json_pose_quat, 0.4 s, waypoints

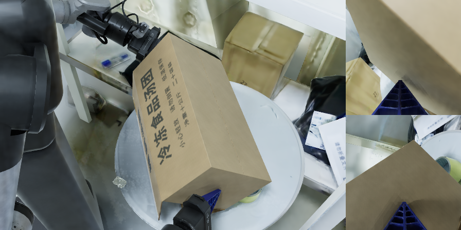R 326 -255 190, 84 49 -23, -3 -39 -92, 0. L 379 209 181, 68 -69 -26, -73 -56 -39, 0. Camera 111 -539 958, 20 56 -80, 94 -34 0
{"right": {"position": [0.326, -0.255, 0.190], "rotation": [0.479, -0.735, 0.277, -0.393], "gripper": 0.000}, "left": {"position": [0.379, 0.209, 0.181], "rotation": [0.113, 0.652, -0.454, 0.597], "gripper": 0.000}}

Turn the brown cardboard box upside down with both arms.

{"right": {"position": [0.324, -0.244, 0.192], "rotation": [0.491, -0.733, 0.268, -0.387]}, "left": {"position": [0.377, 0.199, 0.185], "rotation": [0.123, 0.644, -0.457, 0.601]}}
